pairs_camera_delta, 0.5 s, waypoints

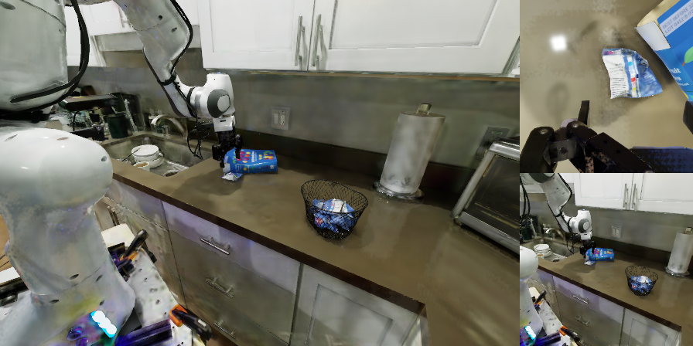R -123 -42 898, 6 85 53, 63 -44 64, 87. Camera 448, 1 -89 -45

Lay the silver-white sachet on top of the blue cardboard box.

position x=-10 y=-2 z=+8 rotation rx=+0.0 ry=+0.2 rz=-0.4 grip=+1
